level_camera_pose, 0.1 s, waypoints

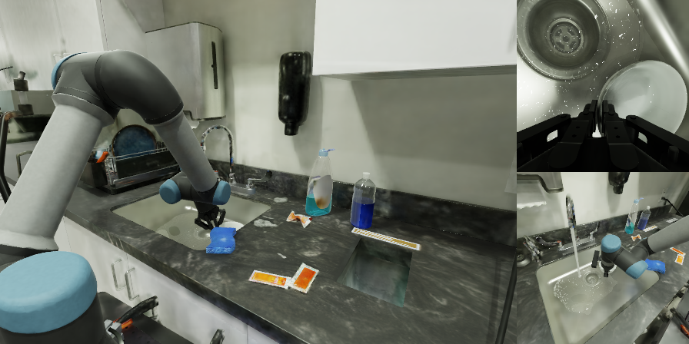R -173 511 909, 26 96 5, 94 -27 20, 6. Camera 413, 0 28 96, 100 1 0
R457628477526596505594473520006

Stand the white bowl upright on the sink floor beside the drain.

R457628477526596505595474519030
